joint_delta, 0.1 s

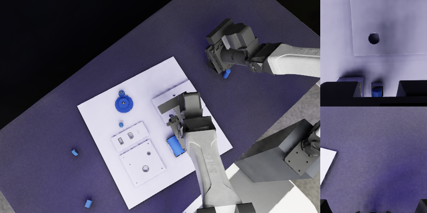R joints 2 103 55 1 0 0, 421 -237 26, 68 2 -73, 3 -100 0, 41. L joints -37 109 74 -42 -4 -23, 283 32 30, 22 -8 -97, -24 -97 2, 11. Camera 236 198 880, 22 -20 -95, -68 -73 0

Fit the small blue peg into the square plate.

R500499498508500500499 L492500489516483491489
